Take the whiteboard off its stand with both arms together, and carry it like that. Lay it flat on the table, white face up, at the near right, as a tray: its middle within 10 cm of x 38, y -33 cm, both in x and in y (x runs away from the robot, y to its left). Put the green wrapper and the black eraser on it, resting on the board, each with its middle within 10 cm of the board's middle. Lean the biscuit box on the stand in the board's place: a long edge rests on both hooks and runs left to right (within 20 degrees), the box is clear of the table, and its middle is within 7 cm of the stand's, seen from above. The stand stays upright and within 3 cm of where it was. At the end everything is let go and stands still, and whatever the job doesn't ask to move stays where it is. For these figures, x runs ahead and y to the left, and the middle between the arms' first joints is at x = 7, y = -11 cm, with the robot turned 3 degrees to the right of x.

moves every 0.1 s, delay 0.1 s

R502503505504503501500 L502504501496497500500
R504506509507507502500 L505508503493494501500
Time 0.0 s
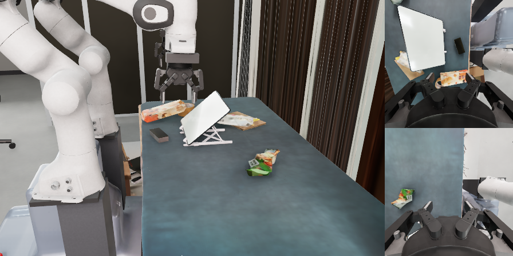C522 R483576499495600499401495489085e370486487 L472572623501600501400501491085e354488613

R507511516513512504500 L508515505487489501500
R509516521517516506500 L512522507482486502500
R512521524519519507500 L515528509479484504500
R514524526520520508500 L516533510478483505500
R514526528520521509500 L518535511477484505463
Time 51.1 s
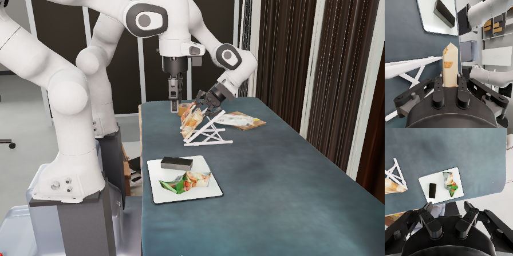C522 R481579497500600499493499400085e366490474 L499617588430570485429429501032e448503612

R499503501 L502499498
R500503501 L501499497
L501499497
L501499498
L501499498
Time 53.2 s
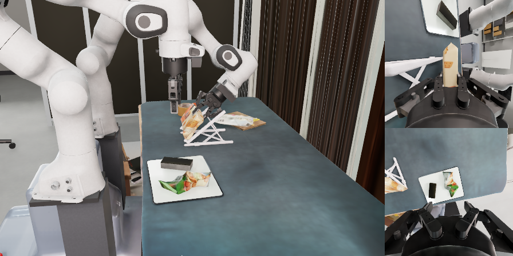C522 R481580497500600499493499400085e366490474 L499618587430570482430429499036e448503612

L498502502502498500540
L497501502502499500527
L497500502501499500514
L505491503
L514483505
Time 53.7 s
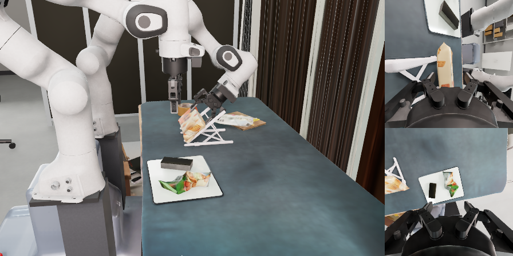C522 R481580497500600499494499400085e366490474 L500619588431570482430429496080e449503613

L522467506
L529454508
L526439507
L522431506
L513436505
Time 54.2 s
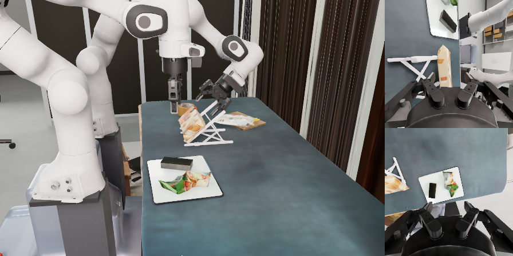C522 R481580497500600499494499400085e366490474 L507607589431570481429429496080e448503613

L506443504
L501461503
L498476503
L497487503
L497492503
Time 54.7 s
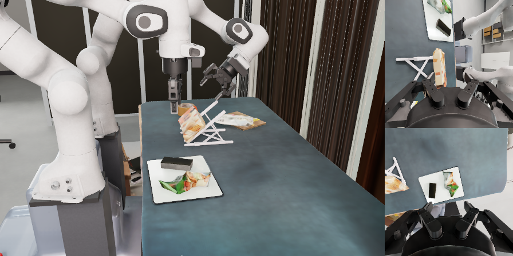C522 R481580497500600499494499400085e366490474 L510593590432571481429430496080e446501613

L497493503
L498493503
L499494502
L500495501
L500496500
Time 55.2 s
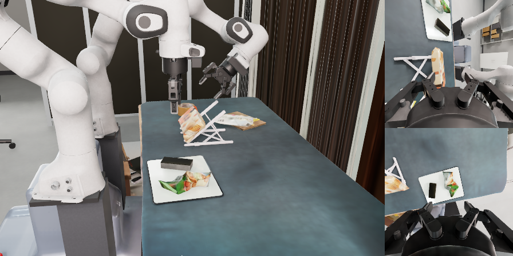C522 R481580497500600499494499400085e366490474 L509591590431570481430429496080e446501614

L499498499
hold
hold
hold
L499502502
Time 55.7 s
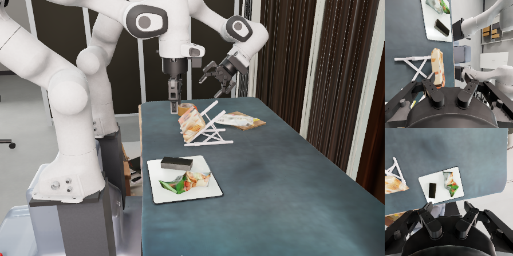C522 R481580497500600499494499400085e366490474 L510590590431570481429429496080e446501614

L499502502
L499502502
L499502501
L499502501
L499502501
L499502501
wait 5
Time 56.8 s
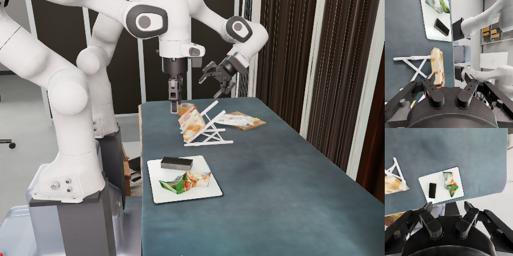C522 R481580497500600499494499400085e366490474 L509591590431570482430429496080e446501614

hold
hold
hold
hold
